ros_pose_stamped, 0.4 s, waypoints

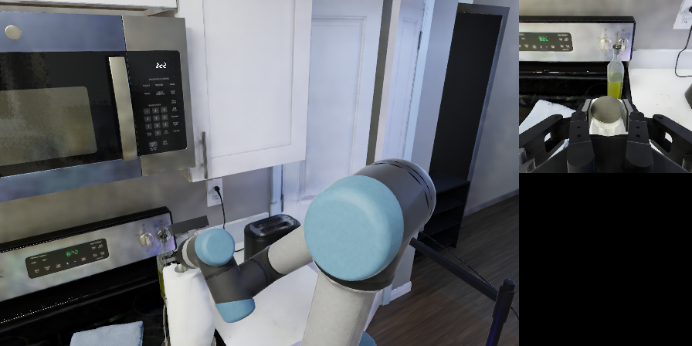R 208 430 346, 64 53 -55, 63 -77 0, 34. Camera -578 116 889, 93 12 -34, 12 -99 0
pose: {position: {x: 0.2075, y: 0.4303, z: 0.3465}, orientation: {x: -0.830, y: -0.295, z: -0.444, w: 0.160}}
gripper: {position: 0.0337}

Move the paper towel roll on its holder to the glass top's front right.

pose: {position: {x: 0.2017, y: 0.4316, z: 0.3357}, orientation: {x: -0.831, y: -0.290, z: -0.449, w: 0.155}}
gripper: {position: 0.0060}
